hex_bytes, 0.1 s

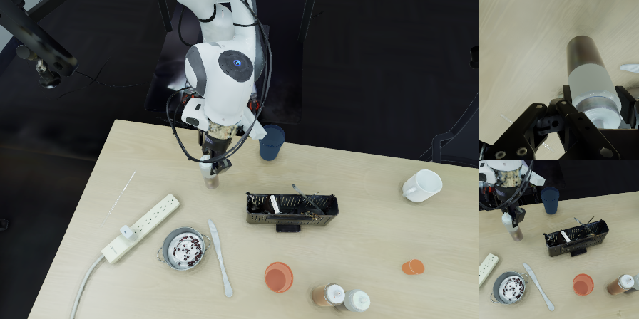R -83 723 361, -23 97 -12, 48 0 -88, 49. Camera 893, 0 89 46, 100 0 0

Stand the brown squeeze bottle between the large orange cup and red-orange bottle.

7FC803806800800800E54
